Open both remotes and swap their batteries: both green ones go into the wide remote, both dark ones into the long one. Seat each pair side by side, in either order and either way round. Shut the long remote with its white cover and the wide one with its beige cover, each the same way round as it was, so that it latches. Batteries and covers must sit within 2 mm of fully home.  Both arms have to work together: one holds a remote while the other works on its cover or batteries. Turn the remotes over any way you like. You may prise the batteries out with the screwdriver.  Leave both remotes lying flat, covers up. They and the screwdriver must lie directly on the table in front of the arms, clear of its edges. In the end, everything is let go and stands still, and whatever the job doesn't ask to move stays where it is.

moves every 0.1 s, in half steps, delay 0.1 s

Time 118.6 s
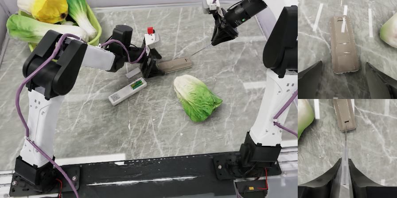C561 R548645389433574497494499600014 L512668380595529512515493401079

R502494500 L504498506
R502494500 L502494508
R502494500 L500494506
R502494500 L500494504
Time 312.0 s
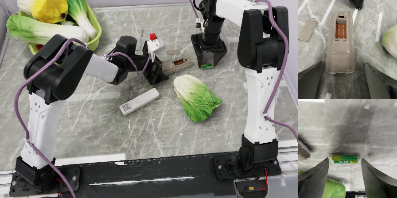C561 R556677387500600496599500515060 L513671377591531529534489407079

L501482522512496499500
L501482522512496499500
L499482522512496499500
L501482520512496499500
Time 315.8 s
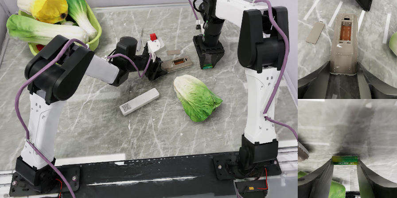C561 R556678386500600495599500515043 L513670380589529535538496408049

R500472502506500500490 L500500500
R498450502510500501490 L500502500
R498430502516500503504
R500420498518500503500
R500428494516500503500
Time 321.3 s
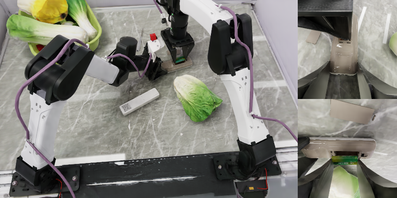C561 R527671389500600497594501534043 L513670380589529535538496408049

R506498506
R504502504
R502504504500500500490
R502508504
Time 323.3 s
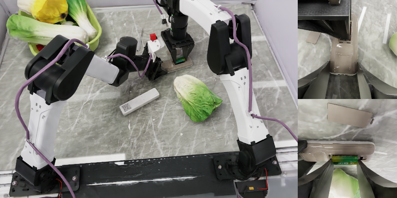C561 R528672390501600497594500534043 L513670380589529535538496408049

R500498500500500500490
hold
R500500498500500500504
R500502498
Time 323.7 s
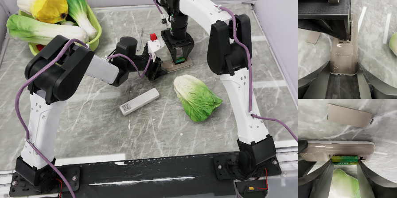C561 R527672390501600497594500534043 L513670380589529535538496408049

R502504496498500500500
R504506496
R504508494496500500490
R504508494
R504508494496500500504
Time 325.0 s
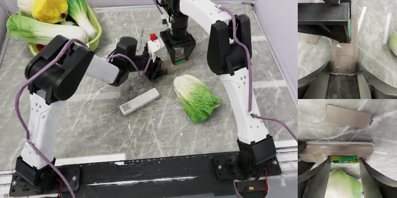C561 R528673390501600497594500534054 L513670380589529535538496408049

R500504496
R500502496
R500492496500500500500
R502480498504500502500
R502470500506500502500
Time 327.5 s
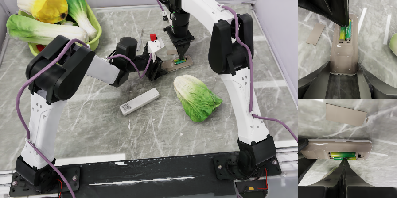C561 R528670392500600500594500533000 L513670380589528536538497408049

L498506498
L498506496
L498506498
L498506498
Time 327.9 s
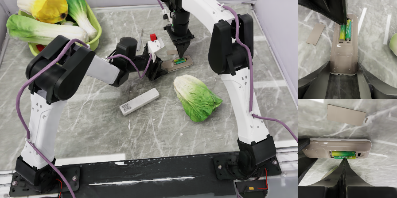C561 R528669392500600500594500533000 L513670380589528536538497408049

L498506498
L498506498
L498506498
L498506498
L498506496
L498506498
L498506496
L498506498
L498506498
L498506498
L500506496
L500506496
L500504498
R500508500 L498506498
R500516500498500500500 L498506498
R500524500 L498504498
R500532498494500498500 L498506498
R500544496492500498500 L498504498
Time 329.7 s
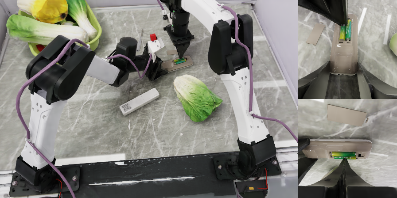C561 R528670392500600499594501533000 L513670380589528536538497408049

R502552494490498495500 L498504498
R502554496492500496500 L498504498
R502558494492500496500 L498504498
R504556494492500496500 L498504498
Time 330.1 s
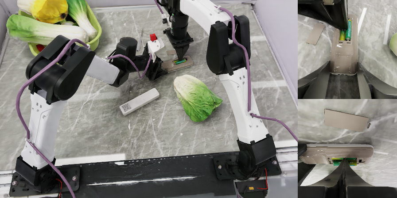C561 R528673392501600497594500533000 L513670380589528536538497408049

R504556494492500496500 L498504498
R504536496496500498500 L498504498
R502516496498500500500 L498504498
R502496498502500500500 L498504498
R502478498506500502500 L498504498
R500458498508498502500 L498504498
R500440500512500505500 L498504498
R502444494510498505500 L500504498
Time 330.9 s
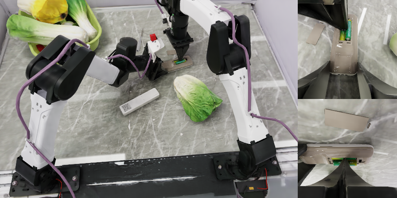C561 R528673392501600497594500533000 L513670380589528536538497408049

R504448492508500502500 L500504498
R505458484 L500504498
R505472480500498500500 L498504498
R507480480 L498504500
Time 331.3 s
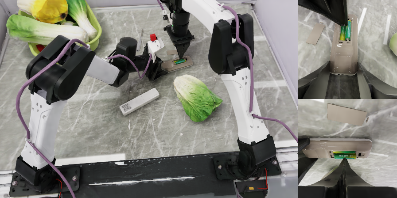C561 R528670391500600499594501533000 L513670380589528536538497408049

R505480490 L498504500
R504484492 L498504498
R504490492500500500500 L500504498
R504492492 L500504498
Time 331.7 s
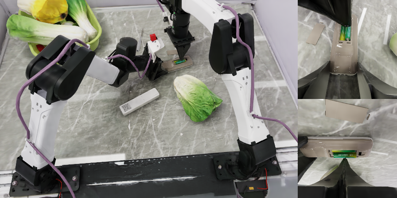C561 R529670390500600498594500533000 L513670380589527536538497408049

R502490494 L498504498
R502490494 L498504500
R502488496 L498504500
R502488496 L498504498
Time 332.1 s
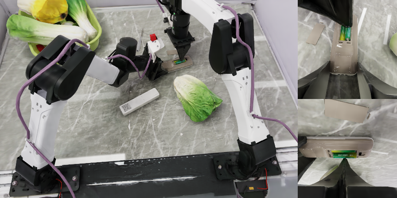C561 R529671390501600497594500533000 L513670380589527536538497408049

R502488496 L500504498
R500486496 L500504498
R500482500 L500504498
R498480504 L498504500
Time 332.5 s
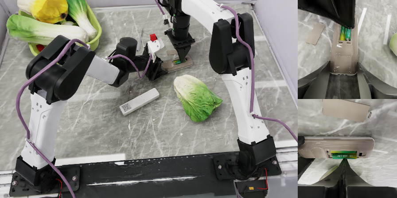C561 R529671389501600496594500533000 L513670380589527536538497408049

R500484504 L498504498
R500494502 L498504498
L500504498
R500508498 L500504498
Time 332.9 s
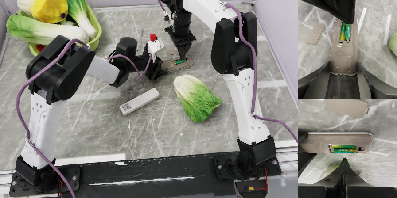C561 R529668389500600498594501533000 L513670380589527536538497408049

R500508498 L498504498
R500508498 L498504500
R500508498 L498504500
R500506498 L498504498
R500506498 L500504498
R502506498 L500504498
R502506500 L500504498
R500506500 L498504498
R500506498 L498504500
R500506500 L498504500
R500506500 L498504498
R500506500 L500504498
R500506498 L500504498
R500508502 L500504498
R498508504 L498504500
R498510506 L498504500
R496512508 L498504500
R495514512 L500504498
R495514512500500500500 L500504498
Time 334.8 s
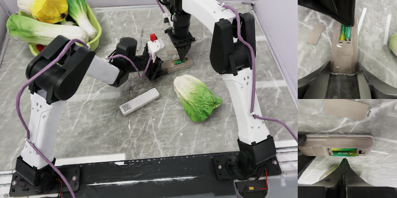C561 R529671389501600496594500533000 L513670380589527536538497408049

R497516512 L500504498
R495520510498500500500 L498504498
R498528508498500498500 L498504498
R498540506496500498500 L498504500
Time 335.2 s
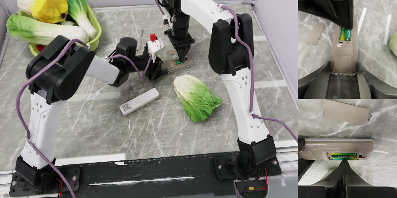C561 R529672389501600496595500533000 L513670380589527536538497408049

R500554504494500498500 L498504500
R500560502494500496500 L500504498
R500558502494500496500 L500504498
R500558502494500496500 L500504498
R502526504498500498500 L498504500
R500496506504500500500
R500468506508500502500
R500440506514500505500
R500440506514500505500
R500442506512500505500
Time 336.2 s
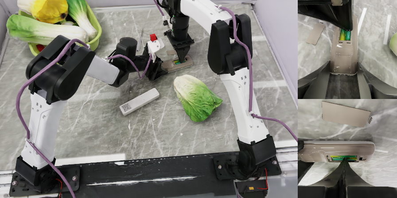C561 R529673389501600495595500533000 L513670380589527536538497408049

R498448508512500505500
R500458506510500505500
R498462506508500502500
R498462506508500502500
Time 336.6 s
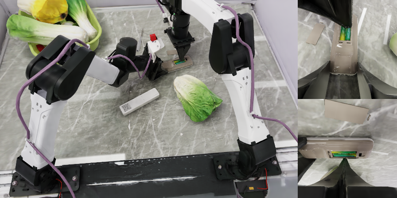C561 R529671390500600497594501533000 L513670380589527536538497408049

R498464504508500502500
R500468506508500502500
R500476506506500502500
R500490504
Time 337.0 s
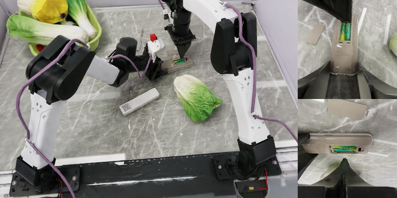C561 R528666390499600501594501533000 L513670380589527536538497408049

R500504500
R500512498
R502512498
R502512498
R502512498
R500512498
R500512498
R500512498
R502510498
R500510498
R500510498
R500510498
R502510500
R502510500
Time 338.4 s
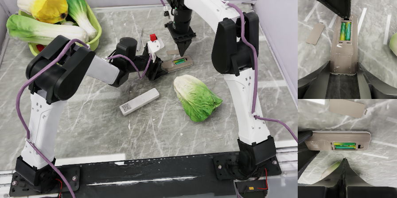C561 R528665391498600502594501533000 L513670380589527536538497408049

R500506500
hold
hold
hold
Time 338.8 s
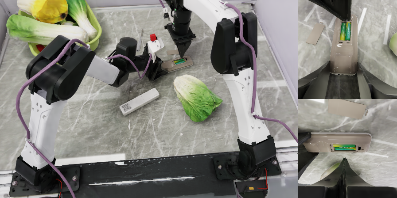C561 R528666391499600501594501533000 L513670380589527536538497408049

hold
R499498514502544502540
R497498526502588504540
R494500538504626506537
R498502544502650506507
R496502542500660508500
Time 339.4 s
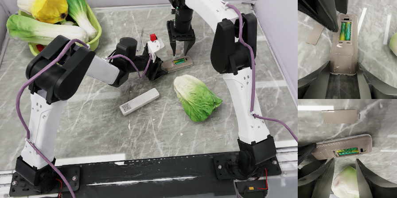C561 R529667393498600502600502499042 L513670380589527536538497408049

R490500543502664508500
R488500543501666510500
R485500547503668510500
R490504543503652510500
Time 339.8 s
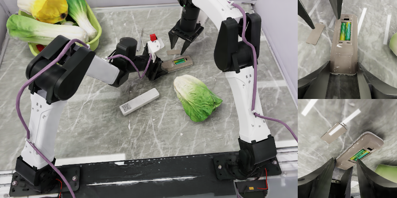C561 R530669395499600501567502426044 L513670380589527536538497408049

R493496546506638508500
R496494540508598504500
R498492532508562502500
R501502522504534500500
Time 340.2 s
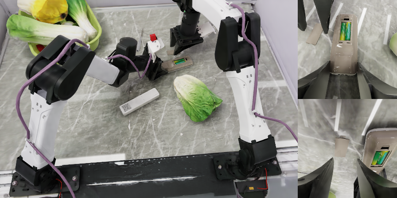C561 R528673397499600501524501403044 L513670380589527536538497408049

R503514514500520500500
R504514508500512498500
R504514508500508498500
R504506508502506498500
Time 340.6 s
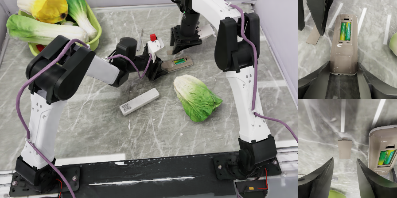C561 R527675397499600501515501401044 L513670380589527536538497408049

R504500508502506500500
R504500508
R504500508
R504500506
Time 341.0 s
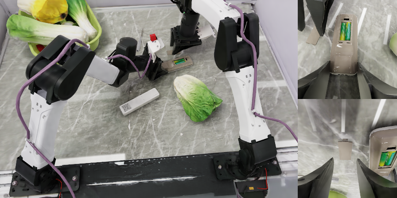C561 R527675398499600501514501401044 L513670380589527536538497408049

R504500506
R504500504
hold
hold
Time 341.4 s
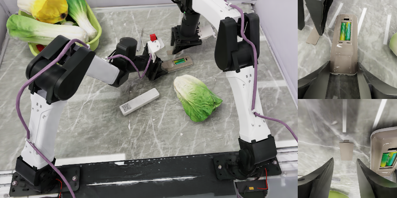C561 R528675398499600502512502401044 L513670380589527536538497408049

hold
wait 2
R502508498498500498493
R502512498498500498493
R504516498496500498495
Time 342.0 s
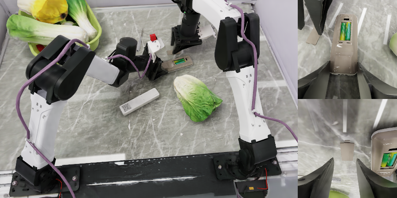C561 R528675398499600502512502401038 L513670380589527536538497408049

R504520498
R506520498496500498500
R506518498496500498500
R506514498
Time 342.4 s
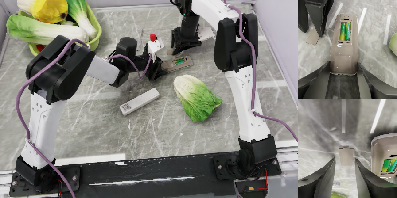C561 R528678398499600500512500401037 L513670380589527536538497408049

R504510498
R502506498
R502506498
R502506498
R502506498
R502506498
R502506498
R502506498
R502506498
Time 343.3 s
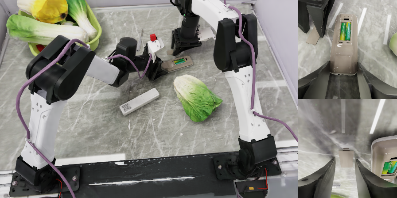C561 R528678398499600499512500401037 L513670380589527536538497408049

R502506496
R502506496
R502506496
R502506496
R502506496498500498479
R502506498498500498479
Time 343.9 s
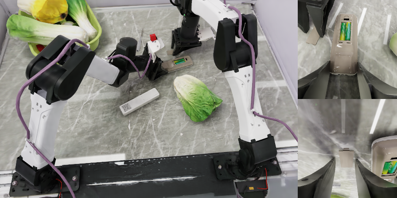C561 R528678398500600499512499401033 L513670380589527536538497408049

R502506498498500498484
R502506498498500498495
R502506498498500500495
R500506498498500500495
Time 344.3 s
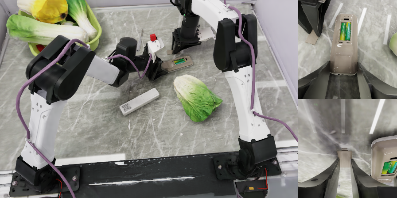C561 R529678398500600499512499401022 L513670380589527536538497408049

R500486502504500500505
R500466504508500502500
R498446508512500503500
R497426512516500505500
R497410512520500505500
R495392512526500507500
R501392486522492507500
R502398460518482507500
R505412440512474507500
